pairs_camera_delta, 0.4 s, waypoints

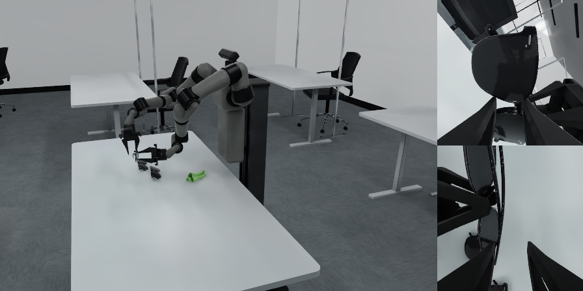R -425 32 1894, 15 98 -12, -98 13 -14, 35. L -386 51 1851, -99 6 -13, -7 -99 11, 28. Base. Camera 840, 0 -94 -34

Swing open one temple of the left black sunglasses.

R: position x=-2 y=+7 z=-1 rotation rx=+0.1 ry=+0.9 rz=+0.0 grip=+1 | L: position x=+0 y=+0 z=+0 grip=-5 | base forward=+0 left=+0 turn_left=+0.0
